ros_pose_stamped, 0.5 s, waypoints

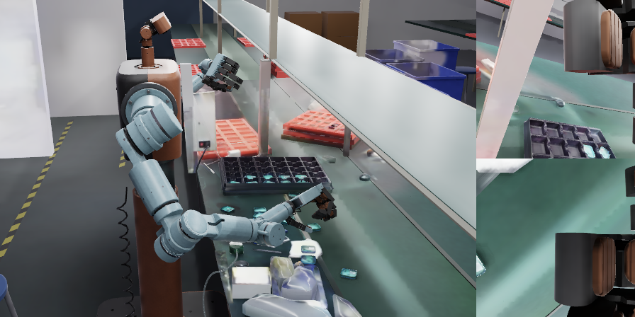R 499 -305 86, 45 -29 -85, -89 -28 -37, 58, tips -73 -69 112, -85 -135 118, -65 -152 116, -14 -82 62, 5 -92 53. L 344 493 348, 78 0 -63, 34 -84 42, 59, tips -74 72 109, -83 142 115, -60 153 113, -12 83 61, 8 92 53. Camera 40 -1768 853, 13 93 -34, 99 -14 0
right_pose: {position: {x: 0.4988, y: -0.3052, z: 0.0862}, orientation: {x: -0.750, y: 0.601, z: -0.275, w: 0.029}}
right_gripper: {position: 0.0579}
right_thumb: {thumb_x: -0.0730, thumb_y: -0.0687, thumb_z: 0.1116}
right_index: {index_x: -0.0852, index_y: -0.1348, index_z: 0.1182}
right_middle: {middle_x: -0.0646, middle_y: -0.1520, middle_z: 0.1160}
right_ring: {ring_x: -0.0141, ring_y: -0.0815, ring_z: 0.0618}
right_little: {little_x: 0.0055, little_y: -0.0920, little_z: 0.0532}
left_pose: {position: {x: 0.3445, y: 0.4929, z: 0.3477}, orientation: {x: 0.865, y: 0.256, z: 0.415, w: 0.122}}
left_gripper: {position: 0.0590}
left_thumb: {thumb_x: -0.0741, thumb_y: 0.0723, thumb_z: 0.1092}
left_index: {index_x: -0.0833, index_y: 0.1417, index_z: 0.1153}
left_middle: {middle_x: -0.0597, middle_y: 0.1526, middle_z: 0.1134}
left_ring: {ring_x: -0.0122, ring_y: 0.0826, ring_z: 0.0609}
left_little: {little_x: 0.0083, little_y: 0.0916, little_z: 0.0529}

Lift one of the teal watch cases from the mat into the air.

right_pose: {position: {x: 0.4571, y: -0.3303, z: 0.0495}, orientation: {x: -0.829, y: 0.503, z: -0.244, w: 0.013}}
right_gripper: {position: 0.0599}
right_thumb: {thumb_x: -0.0726, thumb_y: -0.0687, thumb_z: 0.1115}
right_middle: {middle_x: -0.0646, middle_y: -0.1519, middle_z: 0.1160}
right_ring: {ring_x: -0.0141, ring_y: -0.0815, ring_z: 0.0617}
right_little: {little_x: 0.0055, little_y: -0.0919, little_z: 0.0528}
left_gripper: {position: 0.0604}
left_thumb: {thumb_x: -0.0740, thumb_y: 0.0725, thumb_z: 0.1090}
left_index: {index_x: -0.0831, index_y: 0.1413, index_z: 0.1153}
left_middle: {middle_x: -0.0595, middle_y: 0.1522, middle_z: 0.1134}
